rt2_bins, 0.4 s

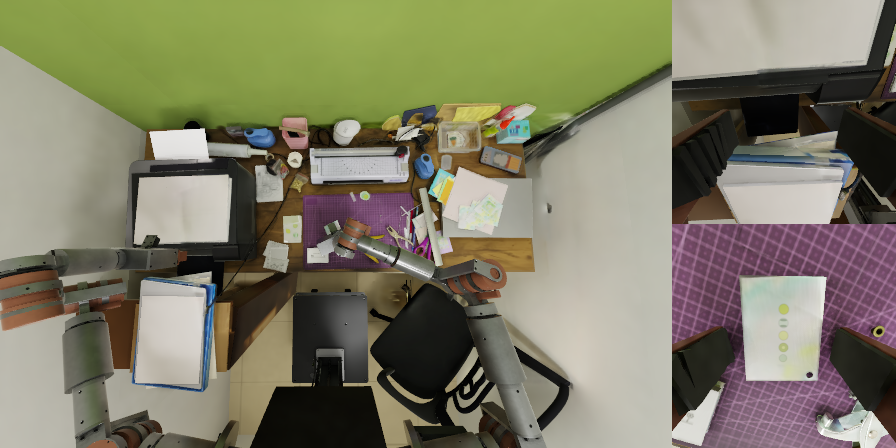R 502 -36 25, 20 9 -98, 41 -91 1, 72. L 433 430 272, 0 -1 -100, -3 -100 1, 72. Camera 462 -37 897, 9 0 -100, 0 -100 0

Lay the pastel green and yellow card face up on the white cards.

0 128 128 125 128 128 126 1 128 128 128 128 128 128 0
